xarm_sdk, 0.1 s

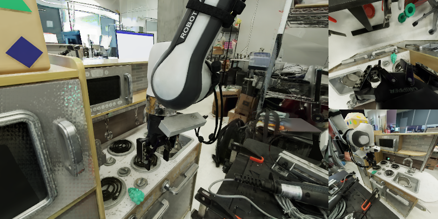R 517 109 217, -2 8 -100, 16 98 7, 67. Camera 259 411 552, 58 -73 -37, -77 -63 4
arm.set_servo_cartesian([516.6, 108.8, 216.7, 175.9, -1.8, 170.8])
arm.set_gripper_position(678)

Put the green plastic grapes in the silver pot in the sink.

arm.set_servo_cartesian([542.9, 130.2, 177.8, 175.1, -0.6, 170.3])
arm.set_gripper_position(687)
